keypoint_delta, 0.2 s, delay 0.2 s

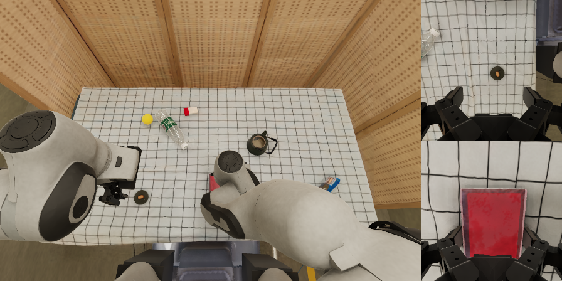R 57 846 148, 0 100 0, 2 0 -100, 80. L -236 559 106, 1 100 -1, -5 -1 -100, 85. Camera 862, 0 93 38, 100 0 0

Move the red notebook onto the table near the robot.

R499504500501500488501501511
